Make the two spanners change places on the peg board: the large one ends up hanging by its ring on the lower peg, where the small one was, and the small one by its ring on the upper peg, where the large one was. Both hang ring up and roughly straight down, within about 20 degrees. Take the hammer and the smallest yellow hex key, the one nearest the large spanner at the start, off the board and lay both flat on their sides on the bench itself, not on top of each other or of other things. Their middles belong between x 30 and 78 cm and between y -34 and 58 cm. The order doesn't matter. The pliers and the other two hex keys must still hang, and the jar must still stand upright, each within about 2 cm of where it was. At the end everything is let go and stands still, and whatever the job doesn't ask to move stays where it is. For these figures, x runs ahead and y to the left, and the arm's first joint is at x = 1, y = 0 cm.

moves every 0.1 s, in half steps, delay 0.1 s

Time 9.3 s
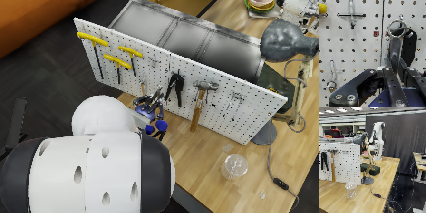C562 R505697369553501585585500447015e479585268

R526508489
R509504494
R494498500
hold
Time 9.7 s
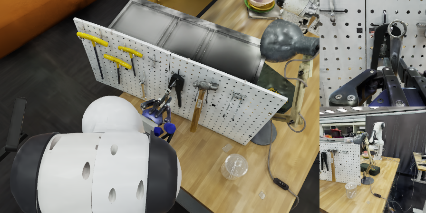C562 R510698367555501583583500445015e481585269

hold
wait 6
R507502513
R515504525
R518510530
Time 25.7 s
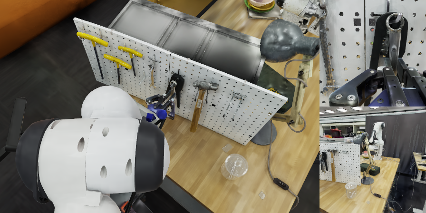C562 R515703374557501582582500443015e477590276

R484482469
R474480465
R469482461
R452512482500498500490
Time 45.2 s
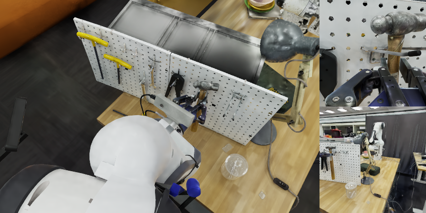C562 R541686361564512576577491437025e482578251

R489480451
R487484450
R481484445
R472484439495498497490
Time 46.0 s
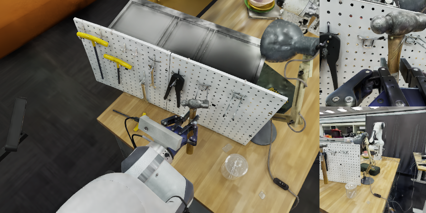C562 R528680339559519578580477445025e472574222

R455510516444476477490
R453516517444476477490
R455516518444476477490
R457530518445478479490
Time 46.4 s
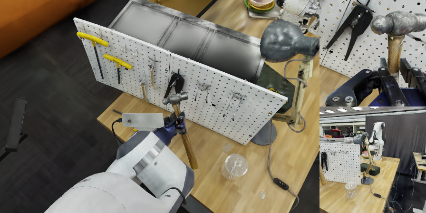C562 R517683342550541576580445478025e469575219

R459542519443478482490
R466572521444476484490
R473594522445476488490
R489616521455482495490
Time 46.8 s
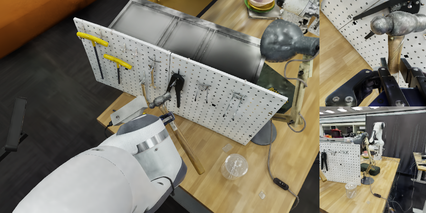C562 R509695344544563563572432518025e470575231

R501618520465488501490
R505618519471488501490
R503618520472488503490
R503618520472488503490
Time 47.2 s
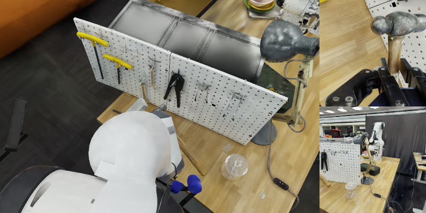C562 R509717347540577550568438540025e482578251

R503618520470488504490
R502610516474490503490e567566582
R500600515480492501490e557566568
R501580510490496501490
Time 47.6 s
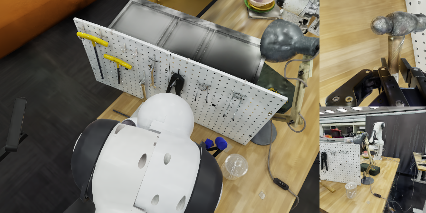C562 R510745349535587535564450559025e497592272

R498568507
R496554507
R497548503
R499534502
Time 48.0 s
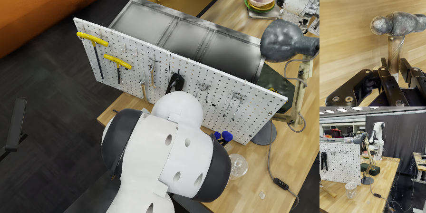C562 R510758350535588533563452561025e504601281

R497526503
R497510503499498502516
R497502503499498502516
R498498501501500502516
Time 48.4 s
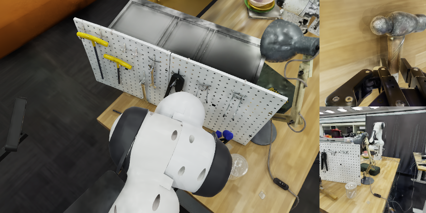C562 R510762350535588533563452562025e506605283

R499502498501502502509
R497508495
R497506495
R495506497
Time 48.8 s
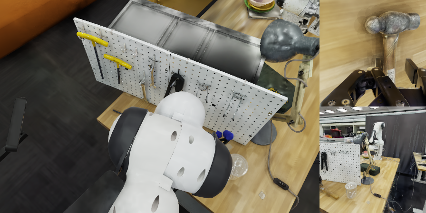C562 R510761351534588534563452561041e506604283

R497506497
hold
hold
hold
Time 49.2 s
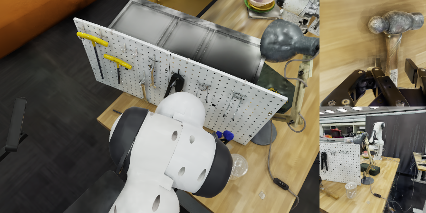C562 R510762350534588533563453561041e505604283

R495482495
R489462490
R482440480499500498508
R477434475499500498508
R471428468498500499519
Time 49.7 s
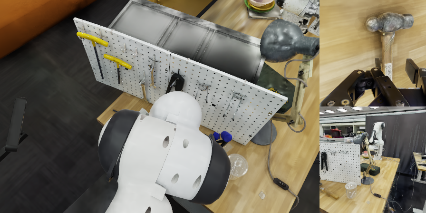C562 R507754348534588533563453561046e502598278

R469420467498500501513
R475430469500500500518
R481446474499500498509
R490480486498500499507
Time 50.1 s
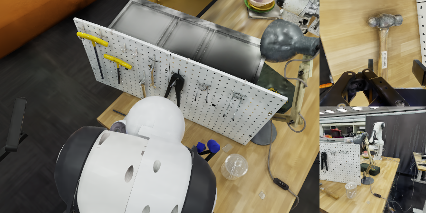C562 R502739343534588534563452561066e493587267

R495494495
hold
hold
hold
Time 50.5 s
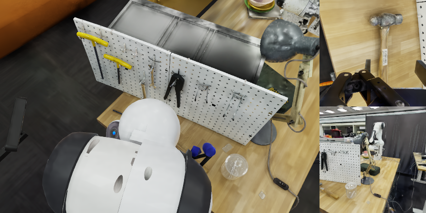C562 R501737342534588533563453562070e491585265

hold
hold
hold
hold
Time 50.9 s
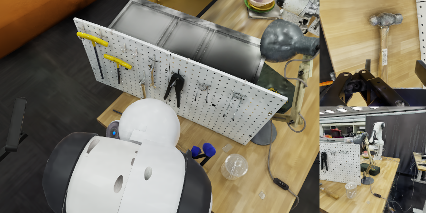C562 R501737342534588533563453562070e491585265

hold
hold
hold
hold
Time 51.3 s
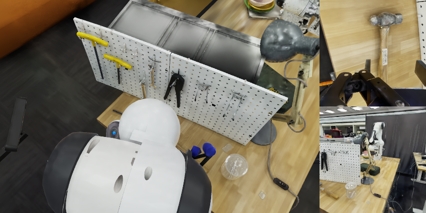C562 R501737342534588533563453562070e491585265

hold
hold
hold
hold
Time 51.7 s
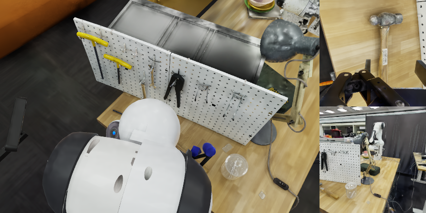C562 R501737342534588533563453562070e491585265

done
